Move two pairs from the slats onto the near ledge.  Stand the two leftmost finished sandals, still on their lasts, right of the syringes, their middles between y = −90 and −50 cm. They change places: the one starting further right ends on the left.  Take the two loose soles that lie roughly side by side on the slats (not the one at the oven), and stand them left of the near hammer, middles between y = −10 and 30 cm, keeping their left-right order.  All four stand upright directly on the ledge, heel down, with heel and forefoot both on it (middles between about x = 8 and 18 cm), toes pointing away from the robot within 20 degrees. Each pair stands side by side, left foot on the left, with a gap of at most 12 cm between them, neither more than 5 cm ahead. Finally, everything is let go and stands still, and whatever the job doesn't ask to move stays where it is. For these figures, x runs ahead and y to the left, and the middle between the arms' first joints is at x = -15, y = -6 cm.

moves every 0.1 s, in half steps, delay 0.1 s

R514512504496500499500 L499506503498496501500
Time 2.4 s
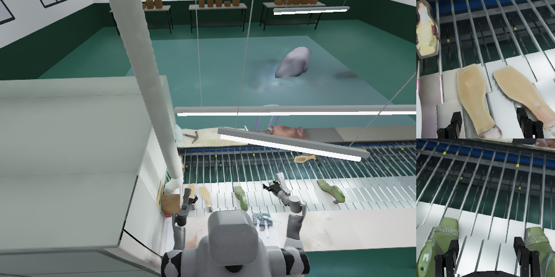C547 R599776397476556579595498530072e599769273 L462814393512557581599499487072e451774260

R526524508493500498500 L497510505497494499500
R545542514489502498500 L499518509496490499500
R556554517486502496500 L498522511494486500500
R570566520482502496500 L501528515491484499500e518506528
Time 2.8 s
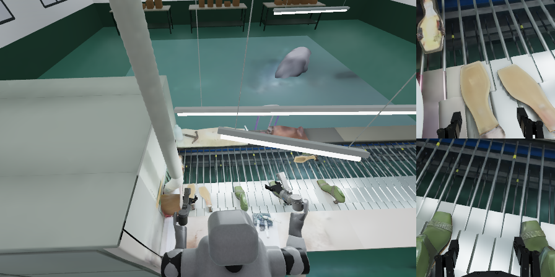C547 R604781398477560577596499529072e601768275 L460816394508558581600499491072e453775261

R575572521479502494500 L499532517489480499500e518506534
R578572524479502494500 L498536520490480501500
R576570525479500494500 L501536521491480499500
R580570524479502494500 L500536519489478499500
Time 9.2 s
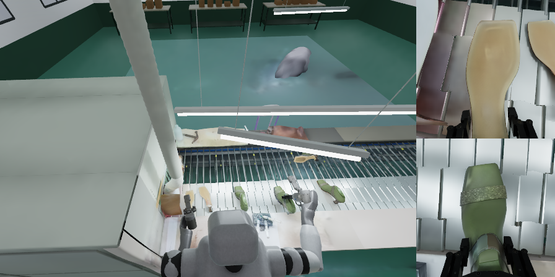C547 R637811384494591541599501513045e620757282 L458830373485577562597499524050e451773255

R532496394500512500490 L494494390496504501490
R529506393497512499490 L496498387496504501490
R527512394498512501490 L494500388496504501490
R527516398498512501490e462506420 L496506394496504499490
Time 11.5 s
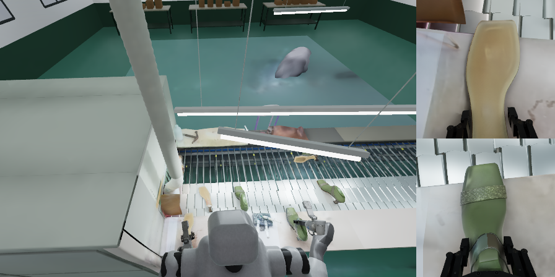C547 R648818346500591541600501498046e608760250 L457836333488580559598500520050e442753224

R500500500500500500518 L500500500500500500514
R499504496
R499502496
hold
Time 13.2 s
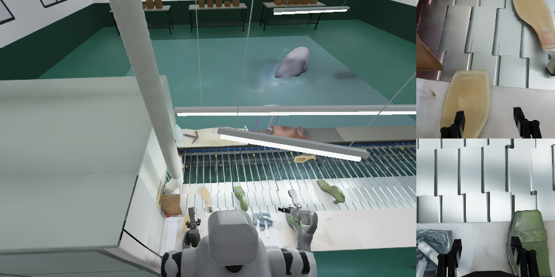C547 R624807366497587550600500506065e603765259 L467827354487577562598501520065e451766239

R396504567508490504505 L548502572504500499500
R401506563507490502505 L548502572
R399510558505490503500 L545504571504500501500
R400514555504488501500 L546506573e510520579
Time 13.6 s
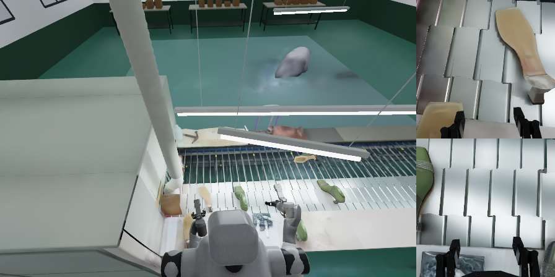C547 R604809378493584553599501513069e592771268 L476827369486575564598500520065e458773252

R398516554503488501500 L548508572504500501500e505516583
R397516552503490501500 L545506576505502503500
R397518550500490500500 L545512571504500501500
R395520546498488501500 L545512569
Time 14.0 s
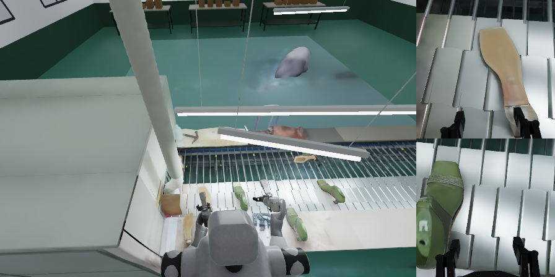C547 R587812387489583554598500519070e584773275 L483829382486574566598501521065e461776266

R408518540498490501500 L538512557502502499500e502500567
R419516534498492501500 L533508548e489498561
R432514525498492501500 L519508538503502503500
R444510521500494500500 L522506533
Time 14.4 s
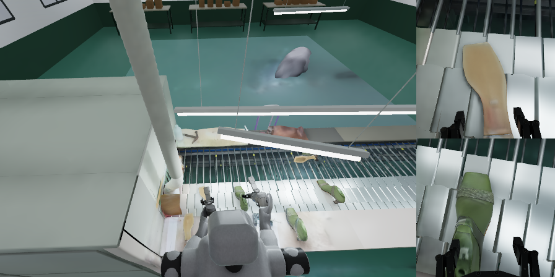C547 R567817396485584551597501526070e575773284 L490832395486572568598500521065e463776280

R470506512 L517504518
R487502505 L511500507e494498513
L506502498e490500508
hold
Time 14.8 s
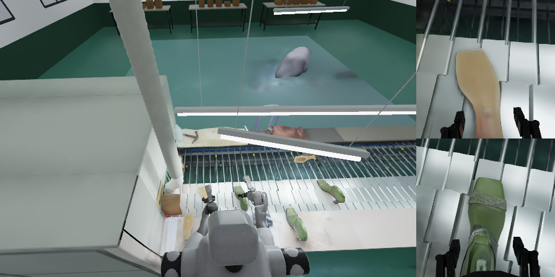C547 R561818398484585551596501528070e572773286 L493832398486572568598500520065e464775284

hold
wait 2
R498522501489502498500 L501530496493498498500
R496544501479504494500 L500560494484498497500
R491546503482502496500 L499568496482498498500
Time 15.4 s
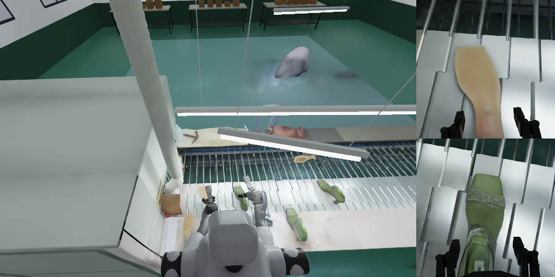C547 R562821398487587547596500527070e571772288 L493836397486574566598500521065e463775286

R487544505485504501500 L497560499487500498500e491492535
R499536504491504499500 L499544498493500498500e482494527
R497526503 L494528500
R500514500500500500460 L498514501500500500460
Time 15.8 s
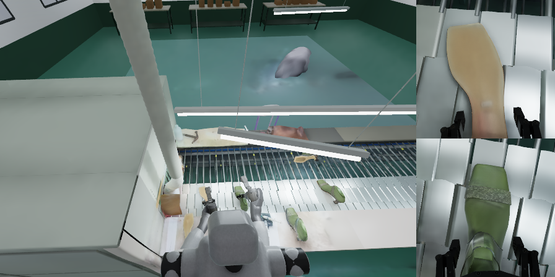C547 R561829398489591539597501525070e566771294 L493847397487579560598500521065e463774291

R499506498500500500460 L500506500500500500460
R500502500500500500460 L501500502500500500460
R504500499500500500460 L500500500500500500460
R504502499500500500460 L500500500500500500460
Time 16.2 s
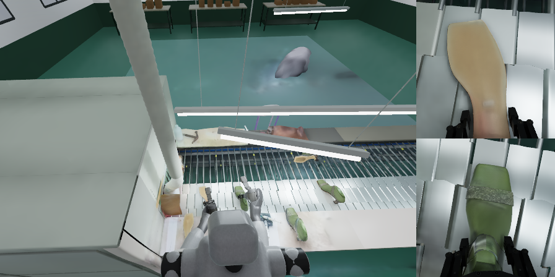C547 R560830399489591539597501525047e565771294 L493849397487579560598500521051e463774291

R504502499500500500460 L500500500500500500460
R505486503 L500480500
R506472504 L500460500503500501490
R515458512 L499440503510500503490e476502491
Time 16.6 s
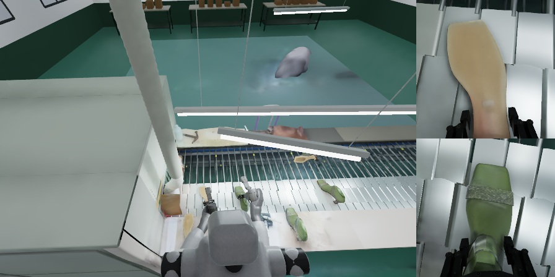C547 R561830398489592538597501525046e566771294 L493846396487579560598501521051e462774291

R517446520 L498434501512500504490e471502491
R511458520 L501458502510502503490
R498476513 L504486501
R494488508
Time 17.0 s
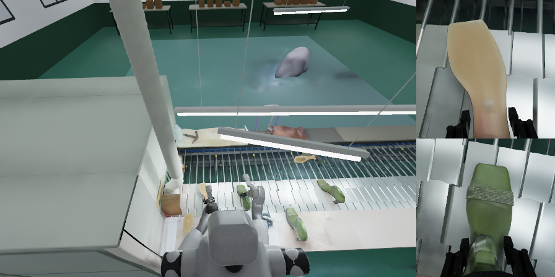C547 R564824399490592538597500525046e565770296 L493837397485575564598502521051e459774289

R496488508
R496488508
R496488508
R497490505
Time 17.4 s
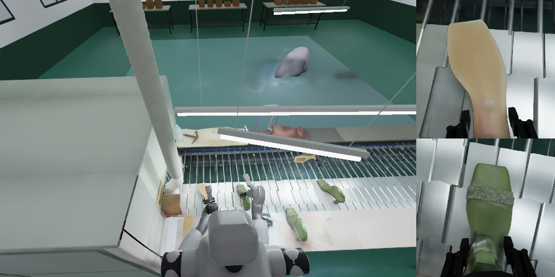C547 R564824399489592539597501525046e565770296 L493837397485575564598502521051e459774289

R499494504
R499498503
hold
hold
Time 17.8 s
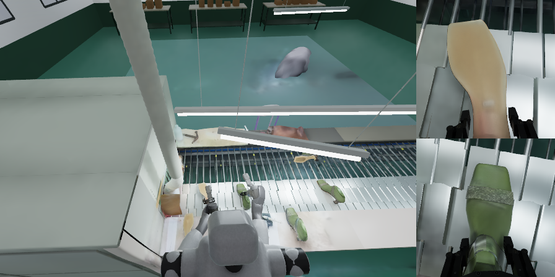C547 R564823400489591539597501525046e565770296 L493837397485575564598501521051e459774289

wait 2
R518494502 L500496494
R535488503 L501490489498502501490
R569474510499504498490 L498488482498504501490
R591474507499508496473 L497486478497506499490
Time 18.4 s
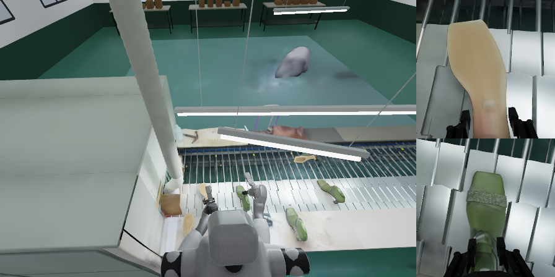C547 R565820401487591540597502526027e567770297 L493836396485575564598502520051e458774288

R603468510499508498491 L495486468497506499490e465500484
R500500500500500500500 L500500500500500500490
R500500500 L500500500500500500490
R491502492496498506500 L501496497
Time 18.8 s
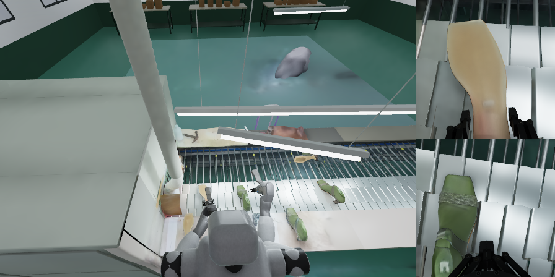C547 R577815403490591541597500523000e572769300 L493834392488576564598501518051e454774286

R528502497 L498498494
R501508496
R500510494
R500510494
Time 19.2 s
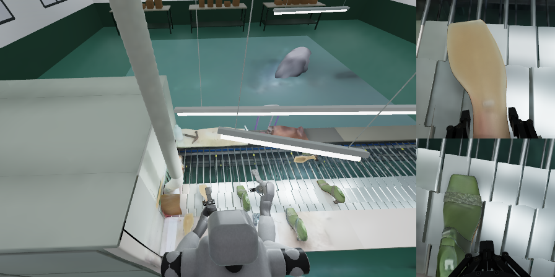C547 R579814403490591541597501523000e573769300 L493833392488576564598500517051e454774286

R500508494
R501506496
R501506496
R501504497
hold
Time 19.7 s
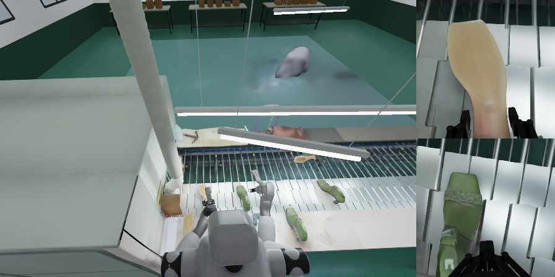C547 R578815403489591540597501523000e573769300 L493833392488576564598501518051e454774286

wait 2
R487492494503498501535
R473486488504496501535
R452498483507494502540
R440512478507494502540
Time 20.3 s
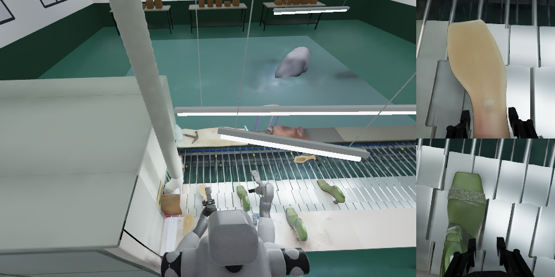C547 R576814401489590542597501524033e571770297 L493833392488576564598501518051e454774286

R448522478505494503533
R463524485505494503517
R482516491503498501505e499504484
R494506496e511502494
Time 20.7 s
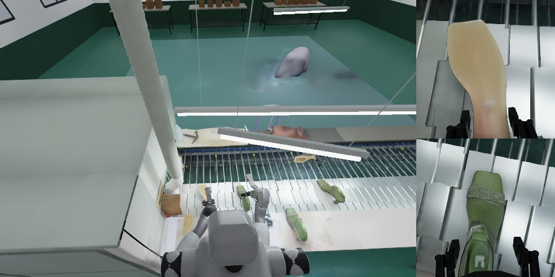C547 R567818398486588545596501528071e564771291 L493833392488576564598501518051e454774286

hold
hold
hold
R496526506486502496500
R493552511474504492500
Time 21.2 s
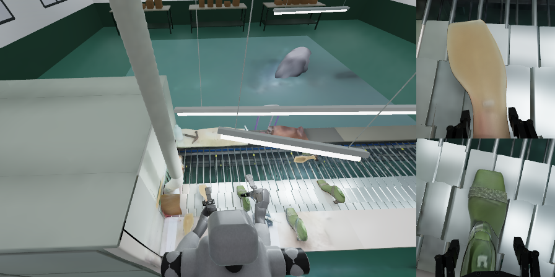C547 R567820397487589543596501527071e565771292 L493833392488576564598501518051e454774286

R492536513483502493500
R495524510495500497500
R494532506496500501500
R494524502496500501460
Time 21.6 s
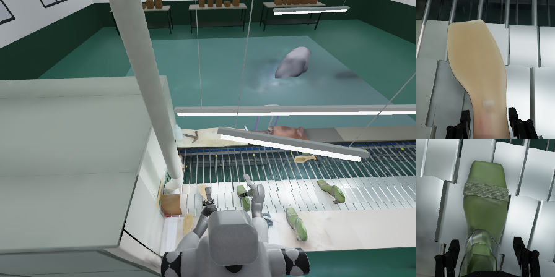C547 R566826399491593534597500526071e565769298 L493833392488576564598501518051e454774286

R494506502498500501460
R496500501500500500460
R500500500500500500460
R500500500500500500460
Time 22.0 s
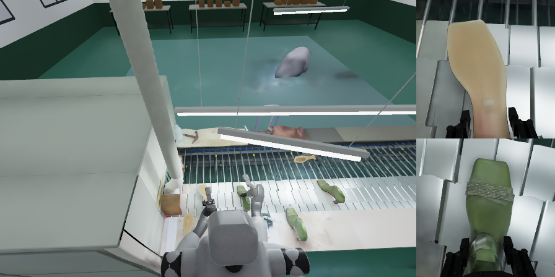C547 R565829399491594533597501526045e564769299 L493833392488576564598501518051e454774286

R500500500500500500460
R503486501
R503472503
R514456510
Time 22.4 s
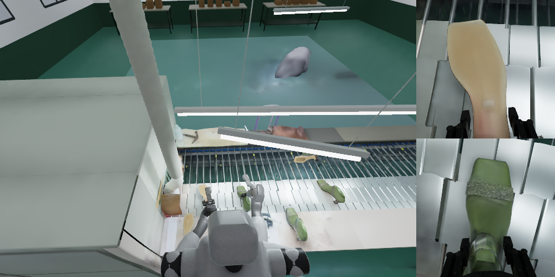C547 R566829399491594531597501525043e564769300 L493833392488576564598501518051e454774286

R522448514504500501460
R517464513504502501463
R509486508502502499471
R498490507503500501471
